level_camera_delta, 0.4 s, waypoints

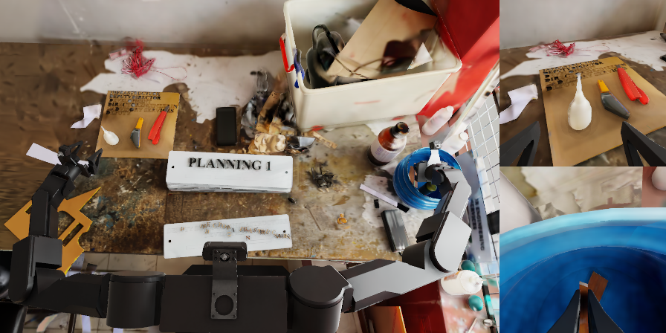R 614 1170 461, -11 83 55, 99 8 7, 7. L -534 1111 502, 36 25 90, 93 0 -37, 75. Camera 1234, 1 93 37, 100 -1 0

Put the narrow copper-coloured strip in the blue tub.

R500504510502499499514 L500500500500500500501
